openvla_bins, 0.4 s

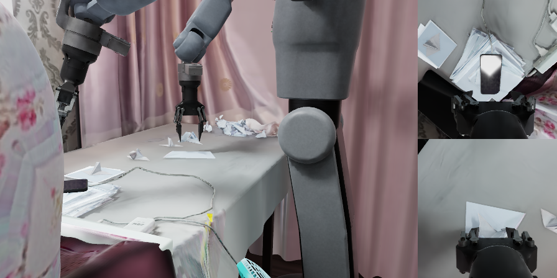R -62 0 1199, -1 98 20, -97 4 -24, 60. L -322 -2 758, -33 94 9, 31 19 -93, 88. Camera 294, 0 -98 -20

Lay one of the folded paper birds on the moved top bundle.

128 152 128 128 127 128 142 129 128 129 128 129 127 218
